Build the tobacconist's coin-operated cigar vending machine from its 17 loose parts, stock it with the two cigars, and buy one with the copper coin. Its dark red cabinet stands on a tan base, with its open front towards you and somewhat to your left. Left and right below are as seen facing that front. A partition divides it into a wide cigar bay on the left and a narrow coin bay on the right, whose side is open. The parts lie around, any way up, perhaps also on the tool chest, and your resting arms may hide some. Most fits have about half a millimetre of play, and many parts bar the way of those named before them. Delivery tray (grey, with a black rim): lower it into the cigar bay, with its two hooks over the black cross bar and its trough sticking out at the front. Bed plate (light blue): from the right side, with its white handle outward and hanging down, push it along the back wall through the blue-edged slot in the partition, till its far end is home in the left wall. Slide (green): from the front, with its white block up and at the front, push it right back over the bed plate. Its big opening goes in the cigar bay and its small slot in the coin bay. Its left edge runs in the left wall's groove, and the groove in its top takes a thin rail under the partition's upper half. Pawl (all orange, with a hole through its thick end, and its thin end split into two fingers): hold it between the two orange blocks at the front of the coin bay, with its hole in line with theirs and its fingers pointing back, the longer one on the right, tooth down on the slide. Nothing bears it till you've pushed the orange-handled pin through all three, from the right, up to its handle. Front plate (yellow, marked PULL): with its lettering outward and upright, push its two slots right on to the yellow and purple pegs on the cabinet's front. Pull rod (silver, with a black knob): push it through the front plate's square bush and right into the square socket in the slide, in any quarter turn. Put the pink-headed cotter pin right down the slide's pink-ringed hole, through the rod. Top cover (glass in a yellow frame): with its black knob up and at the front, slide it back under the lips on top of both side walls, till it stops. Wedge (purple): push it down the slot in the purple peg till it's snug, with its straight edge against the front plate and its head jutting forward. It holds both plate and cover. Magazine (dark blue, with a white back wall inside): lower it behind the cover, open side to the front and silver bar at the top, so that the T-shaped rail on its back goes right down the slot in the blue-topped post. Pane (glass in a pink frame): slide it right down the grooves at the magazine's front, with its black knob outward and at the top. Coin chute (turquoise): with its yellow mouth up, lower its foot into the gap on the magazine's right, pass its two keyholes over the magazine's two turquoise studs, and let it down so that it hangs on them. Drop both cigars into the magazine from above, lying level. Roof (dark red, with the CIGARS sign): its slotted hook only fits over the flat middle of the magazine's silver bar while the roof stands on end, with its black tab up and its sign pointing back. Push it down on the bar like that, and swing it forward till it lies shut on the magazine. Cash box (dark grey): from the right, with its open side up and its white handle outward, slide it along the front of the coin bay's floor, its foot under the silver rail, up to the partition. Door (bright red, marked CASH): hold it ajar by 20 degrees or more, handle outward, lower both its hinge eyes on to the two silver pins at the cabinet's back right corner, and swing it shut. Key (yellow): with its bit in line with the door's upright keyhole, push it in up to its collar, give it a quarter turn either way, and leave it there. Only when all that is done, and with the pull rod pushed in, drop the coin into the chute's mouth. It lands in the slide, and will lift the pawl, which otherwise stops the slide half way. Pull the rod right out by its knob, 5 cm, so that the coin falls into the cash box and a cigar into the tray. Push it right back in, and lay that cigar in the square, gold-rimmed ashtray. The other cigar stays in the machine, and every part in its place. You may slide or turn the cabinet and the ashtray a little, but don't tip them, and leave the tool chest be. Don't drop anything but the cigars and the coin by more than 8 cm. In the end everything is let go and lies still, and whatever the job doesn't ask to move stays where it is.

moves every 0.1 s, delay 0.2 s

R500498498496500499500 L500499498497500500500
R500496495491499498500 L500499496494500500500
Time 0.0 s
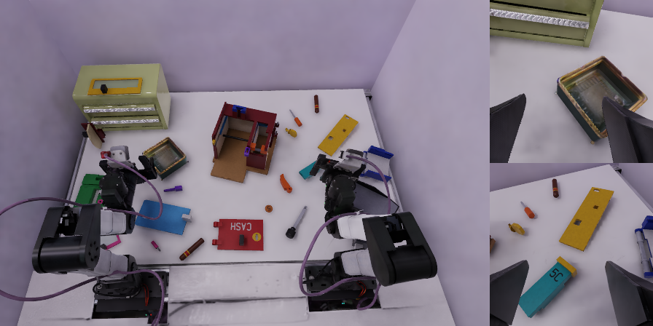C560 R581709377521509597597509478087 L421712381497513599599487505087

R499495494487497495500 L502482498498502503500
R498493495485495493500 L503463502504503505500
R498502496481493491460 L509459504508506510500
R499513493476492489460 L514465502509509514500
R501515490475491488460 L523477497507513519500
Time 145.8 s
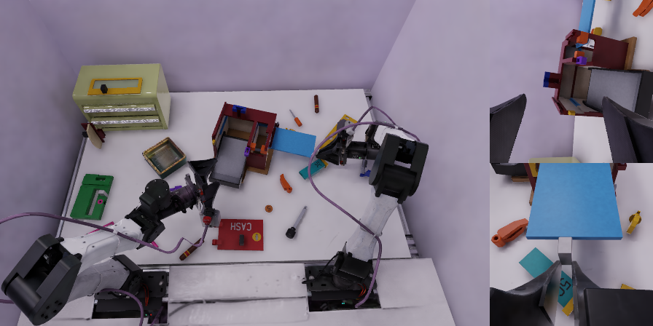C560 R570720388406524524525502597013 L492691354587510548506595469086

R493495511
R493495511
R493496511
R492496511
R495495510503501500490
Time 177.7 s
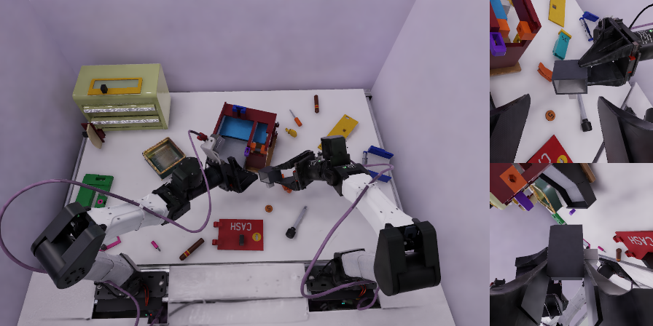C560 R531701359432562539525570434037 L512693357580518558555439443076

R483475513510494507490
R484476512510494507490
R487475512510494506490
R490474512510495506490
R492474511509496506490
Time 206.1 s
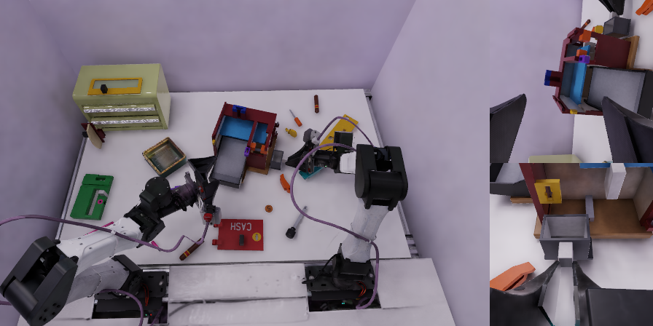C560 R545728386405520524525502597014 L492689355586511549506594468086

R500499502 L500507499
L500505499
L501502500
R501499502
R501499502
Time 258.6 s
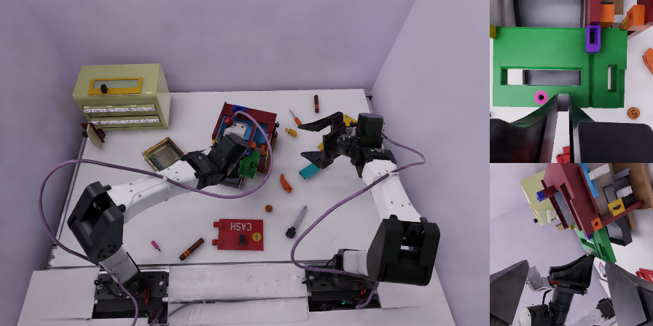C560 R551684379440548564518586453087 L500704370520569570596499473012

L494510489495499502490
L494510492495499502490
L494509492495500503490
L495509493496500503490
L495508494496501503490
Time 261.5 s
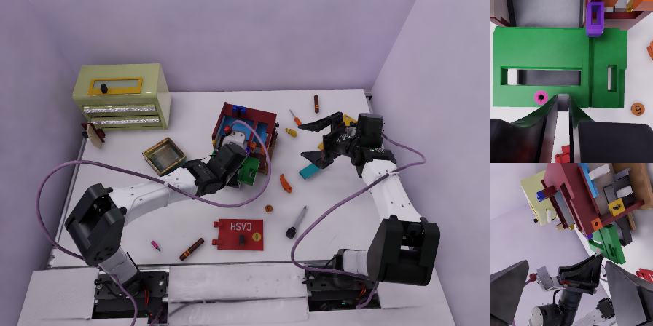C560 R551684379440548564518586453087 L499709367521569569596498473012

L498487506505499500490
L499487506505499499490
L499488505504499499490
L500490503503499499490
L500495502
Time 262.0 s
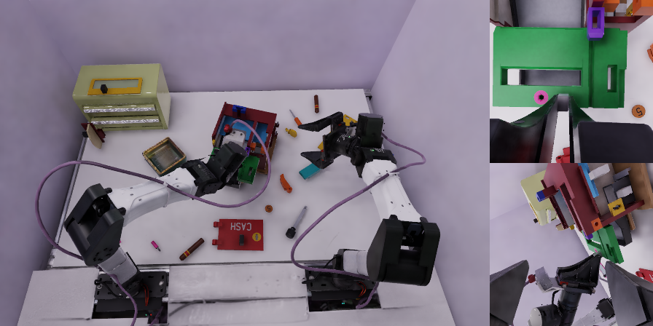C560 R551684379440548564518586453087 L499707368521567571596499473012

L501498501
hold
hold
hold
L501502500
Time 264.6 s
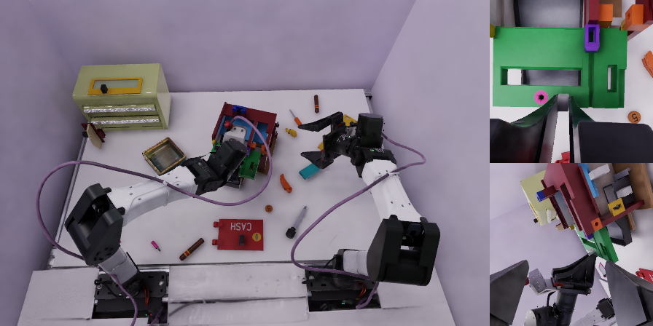C560 R551684379440548564518586453087 L500705369521565573596499473012

L501505509
L501505509
L501505509
L501505509
L501505509
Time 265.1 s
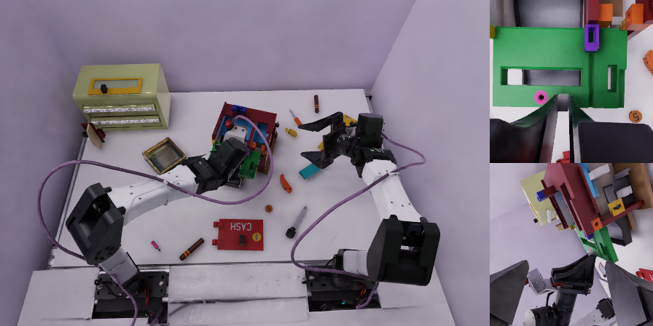C560 R551684379440548564518586453087 L500705370520566573596500473012

L501504509
L501501507
hold
L499501496
L499501496
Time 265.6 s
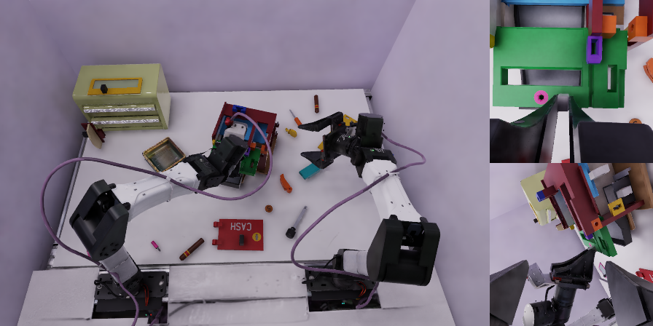C560 R551684379440548564518586453087 L500706373520565573597499474012

L499501496
L499501496
L499501496
L499501496
L499501496
L499501497
L499501497
L500501501
L502500506
L503500511
L504500516
L505501521
L506501524
L505501518
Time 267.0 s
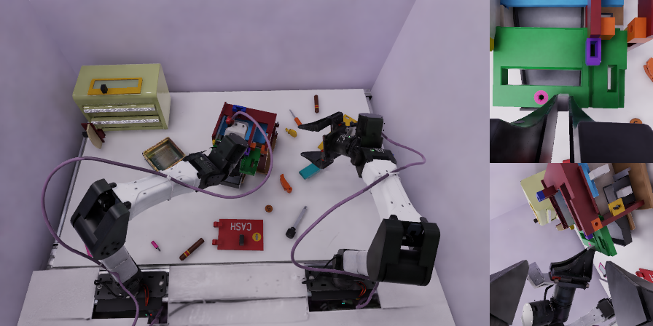C560 R551684379440548564518586453087 L501706374521566572596499473012

L505501517
L504501515
L505501517
L505501517
L505501516
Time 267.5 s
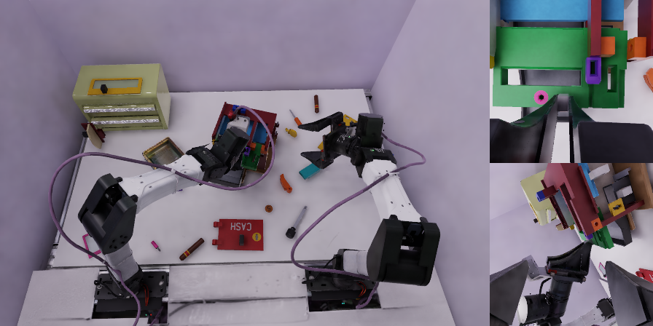C560 R551684379440548564518586453087 L502706379521566572596499473012

L504501516
L504501514
L503501512
L503501509
L502501508
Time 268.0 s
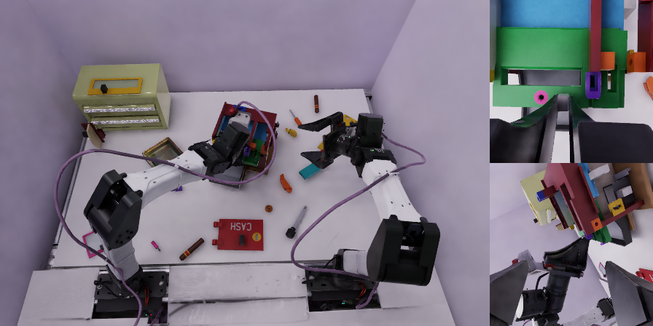C560 R551684379440548564518586453087 L503706382521566572596499473012

L502501507
L502501508
L502501507
L501501504
hold
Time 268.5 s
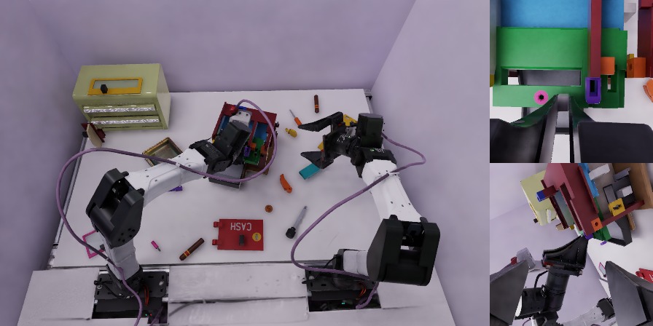C560 R551684379440548564518586453087 L503706384521566572596499473012

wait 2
L502501506
L503501513
L505500519
L505500520
L505501519
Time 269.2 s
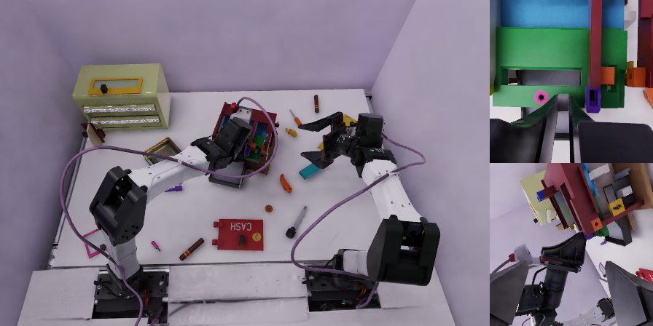C560 R551684379440548564518586453087 L504706387521566573596499474012

L505501518
L505501518
L504501518
L504501517
L504500516
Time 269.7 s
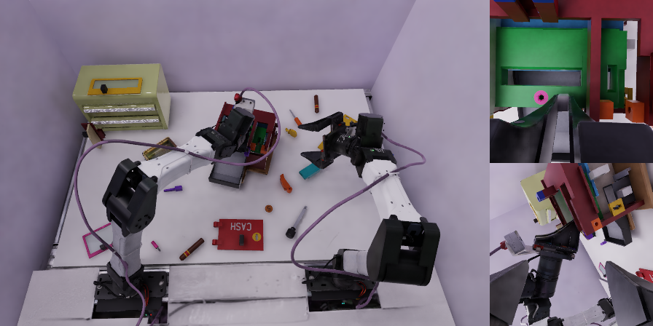C560 R551684379440548564518586453087 L507706396521565573597499474012

L503501511
L502501509
L501501506
L502501507
L501501507
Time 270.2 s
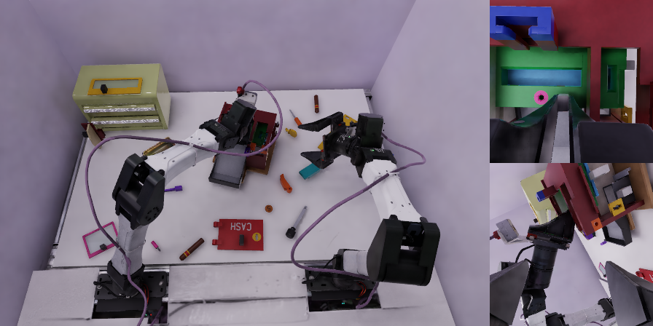C560 R551684379440548564518586453087 L508706402521565573597499474012

L501500505
L500500503
L500500502
L500500503
L500499504
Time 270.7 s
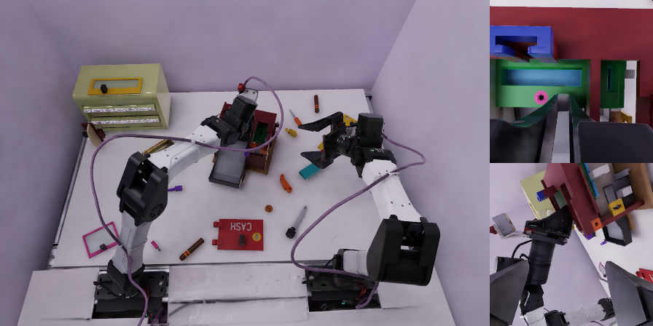C560 R551684379440548564518586453087 L509706404521566573596499474012

L500499505
L500499505
L500499505
L500499505
L500499505
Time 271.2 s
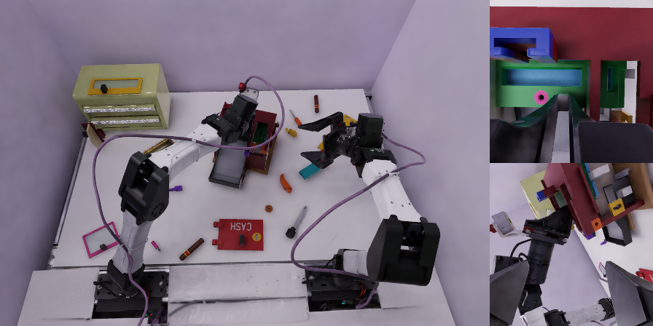C560 R551684379440548564518586453087 L509706404520567572596499474012

L500499505
L500499505
L501499504
L501499504
L501499504
L501499504
L500499504
L501499504
L501499504
L501499504
L501499504
L501499502
L501500500
L501500500502500499514
L501500500502500499509
L501500500502500499508
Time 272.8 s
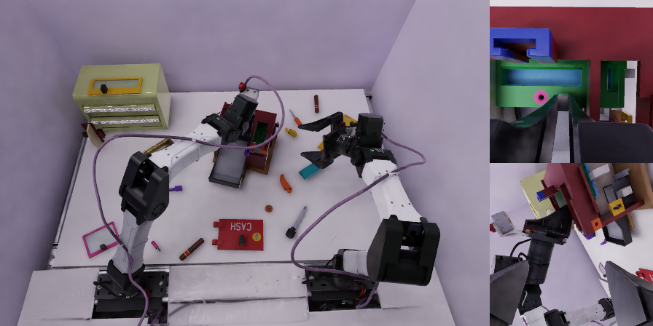C560 R551684379440548564518586453087 L509706404520567571596499473012

L498507492
L498513485495501504500
L497515483494501504500
L497513484495501504500
L496509487495500503500
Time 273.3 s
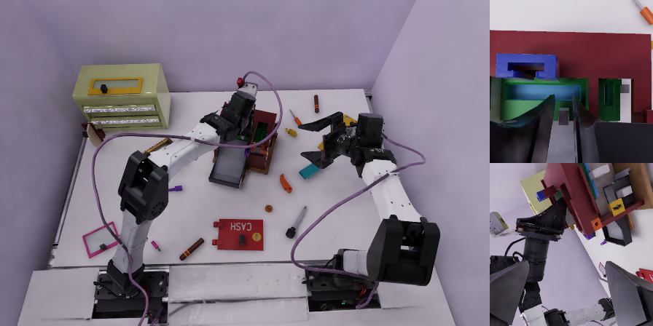C560 R551684379440548564518586453087 L510704408522562575596497474020

L498502490497500502500
L500496493
L500496494
L501496496
L500496499
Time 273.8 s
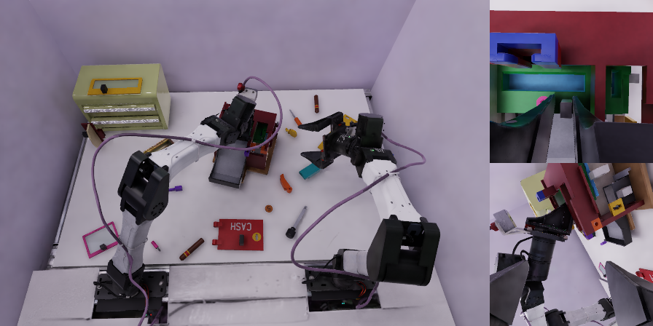C560 R551684379440548564518586453087 L508707405521566573596499473020

L500496502
L500496503
L501496503
L501496503
L501496503
L501496503
L501496503
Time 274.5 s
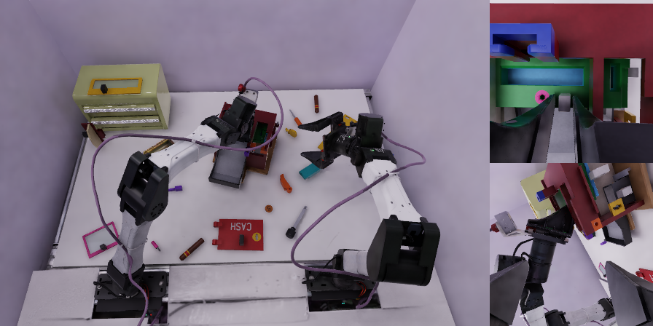C560 R551684379440548564518586453087 L508707404520567572596500473020

L500496503
R500505497503497495460 L498491496
R500511494506494490460 L496487488
R499516491510490485465 L496480484502501500500
R500521488511488482492 L496477480503502501500
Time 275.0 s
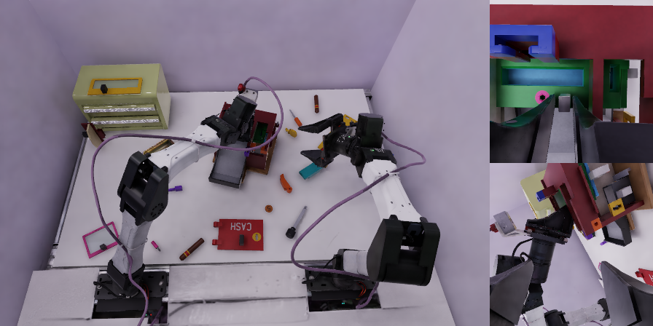C560 R551684378440548564521587455049 L508705404520566573597499474020

R499526485512487480495 L498482480503504502500
R498527483512486478500 L497492480503506504500
R498527482512485477500 L497501482503507505540
R499527483513485477500 L497504486504508506540
R501527483513485477500 L500501490506508506540
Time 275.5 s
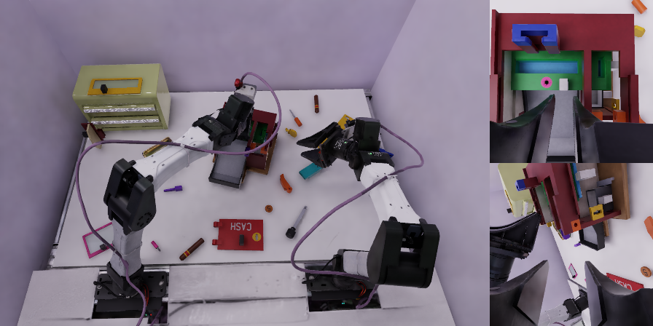C560 R551691374441551562544585471042 L507695397524561575596499471029

R501529482512485477500 L502498493507509505528
R502528483512484477500 L503496494508509505524
R502527484512484477500 L502497494508510505513
R503528484512484477500 L503497494508510505500
R503528483512484477500 L503497494508510505500
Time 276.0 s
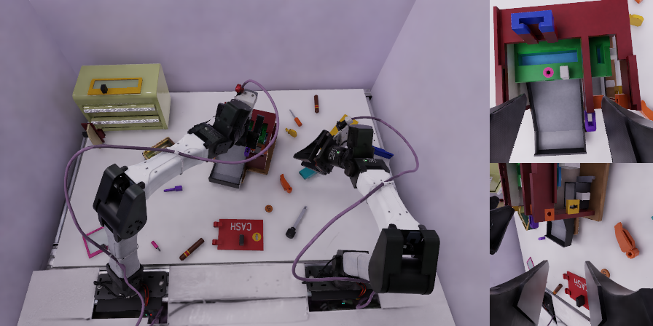C560 R550698369443556560566575494042 L507693394527558577593504464086

R503527483512484477500 L504496493509511505500
R504526484512484477500 L504496492510512506500
R504525486512484477500 L504495491511514506500
R505525486512484477500 L505494491512515506500
R505525486512484478500 L505493490513516507500
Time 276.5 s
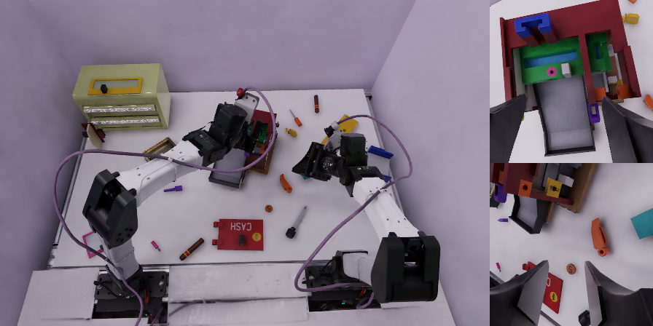C560 R550706364445561557581556518042 L506689391531552580590512457086

R506524486512484478500 L505493489514518507500
R507523488512484478500 L505494487515519508500
R507521491513484478500 L505494486516520508500
R507520493514484477500 L504494485518521509500
R508520494514484477500 L505494484519522509500
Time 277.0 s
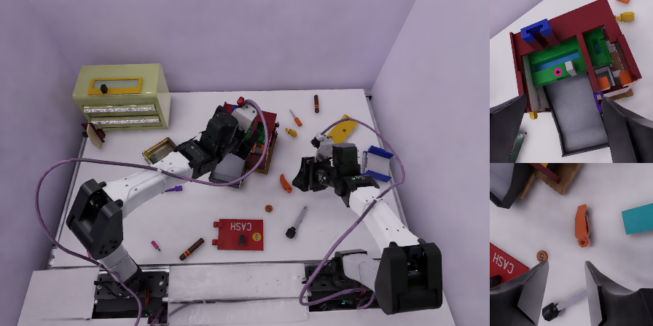C560 R551714358449567555586533540042 L503686386539543581581525448086

R507517496513485479500 L504494483520522510500
R507515497512487481500 L503494483521522510500
R504509503512490486500 L503496482522523511500
R501505506512493490500 L502499480523524512500
R499511506507495493500 L502501479524524512500
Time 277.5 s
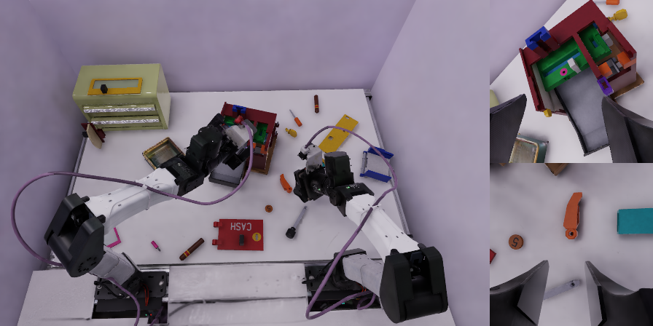C560 R552719355454570554582510557042 L501683381550533580568542440086

R497520502501497494500 L501502479525524512500
R498519500499498496500 L501502478525523512500
R500516499498499497500 L499502479526523512500
R502508500 L497503479526522512500
R501504501 L496504479526522512500
